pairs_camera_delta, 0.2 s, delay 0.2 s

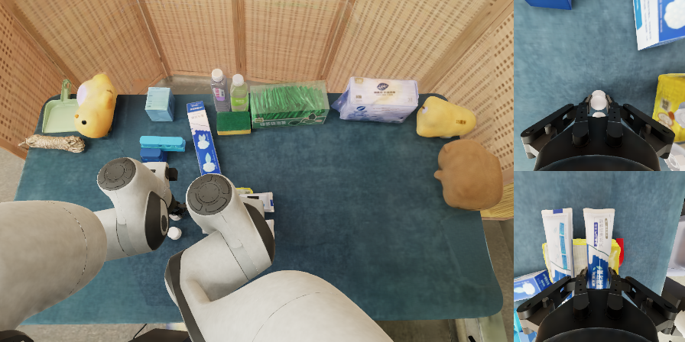R -75 150 737, -1 35 94, 0 94 -35, 38. L -236 122 816, 4 36 93, 100 -4 -3, 28. Camera 831, 1 -35 -93

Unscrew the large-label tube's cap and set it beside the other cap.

R: position x=+0 y=-1 z=-1 rotation rx=+0.0 ry=-0.1 rz=+0.0 grip=+17 | L: position x=+1 y=-1 z=-3 rotation rx=+0.1 ry=+0.1 rz=-0.1 grip=+19
